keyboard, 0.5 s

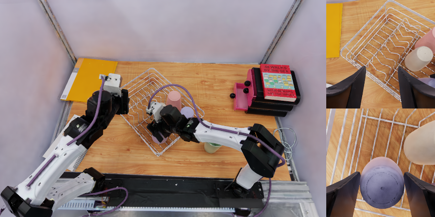R -29 862 415, -61 66 44, 58 0 81, 67. L -171 680 461, 20 36 91, 98 0 -22, 46. Camera 974, -1 86 52, 100 1 0

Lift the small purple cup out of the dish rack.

R> d4 r64 w7 k4 e1 j4 x40 L> x1
